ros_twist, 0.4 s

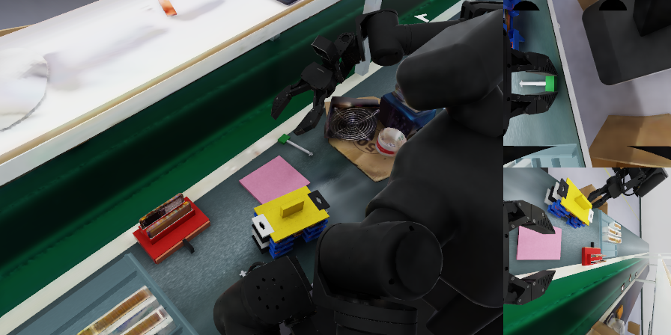R 422 -73 153, 1 83 -55, 100 -1 0, 75. L 144 268 21, 30 -9 -95, 28 96 -1, 33. Camera -56 497 862, 47 -44 -77, -69 -73 0

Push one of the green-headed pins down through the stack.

right_twist: {linear: {x: 0.000, y: 0.000, z: 0.000}, angular: {x: 0.00, y: 0.00, z: 0.00}}
right_gripper: {position: 0.075}
left_twist: {linear: {x: 0.097, y: -0.018, z: 0.157}, angular: {x: -0.26, y: 0.48, z: 0.39}}
left_gripper: {position: 0.021}
